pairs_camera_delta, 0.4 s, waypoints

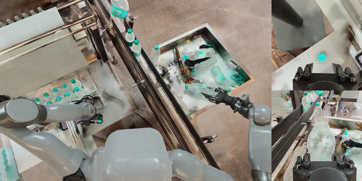R 430 0 975, -55 -37 75, 73 -64 22, 54. L -270 199 1106, 1 35 94, -100 -7 3, 55. Camera 1214, -1 -35 -94

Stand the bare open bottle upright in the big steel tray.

R: position x=+1 y=+34 z=+80 rotation rx=-0.7 ry=-0.1 rz=+0.1 grip=-14 | L: position x=+0 y=+0 z=+0 grip=+1
